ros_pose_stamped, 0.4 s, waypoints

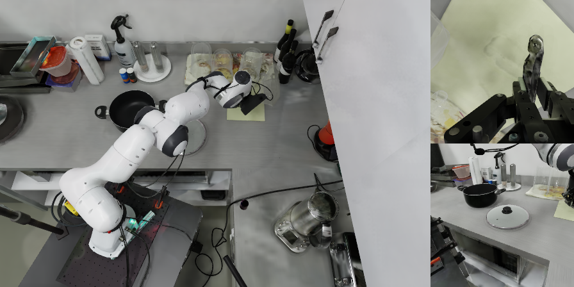R 780 -297 68, 27 3 -96, -83 51 -22, 19. Camera -99 -479 1332, 43 16 -89, 35 -94 0
pose: {position: {x: 0.7801, y: -0.2970, z: 0.0675}, orientation: {x: -0.493, y: 0.859, z: -0.053, w: 0.127}}
gripper: {position: 0.0190}

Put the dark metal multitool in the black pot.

pose: {position: {x: 0.7162, y: -0.1618, z: 0.1207}, orientation: {x: -0.315, y: 0.946, z: -0.027, w: 0.066}}
gripper: {position: 0.0002}
